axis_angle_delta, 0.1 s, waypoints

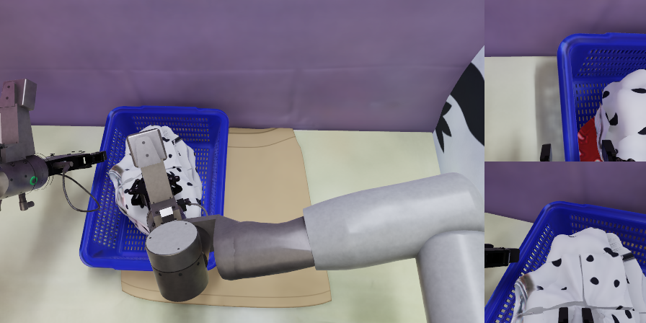R 367 232 173, 63 47 -62, 49 -86 -16, 12. L 394 369 153, 58 -16 -80, 11 -96 27, 48. Camera 131 18 831, 41 7 -91, 17 -99 0

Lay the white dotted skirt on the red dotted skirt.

right position: 0.3 -0.3 -0.9; rotation: -0.76 0.13 -0.64 0.7; gripper: 0.0
left position: 0.0 0.0 0.0; rotation: -0.12 -0.03 -0.99 0.1; gripper: 4.9
